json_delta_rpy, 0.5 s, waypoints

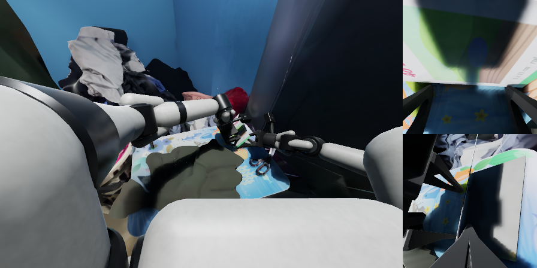R 494 -156 54, 62 60 -51, 34 -79 -51, 0. L 520 -86 19, 10 -34 -94, -96 -28 0, 80. Base. Camera 63 59 539, 68 -1 -73, 0 -100 1

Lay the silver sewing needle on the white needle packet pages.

{"left": {"position": {"x": -3.4, "y": 9.8, "z": 22.1}, "rotation": {"roll": 0.7, "pitch": 0.9, "yaw": 0.1}, "grip": 0.55}}
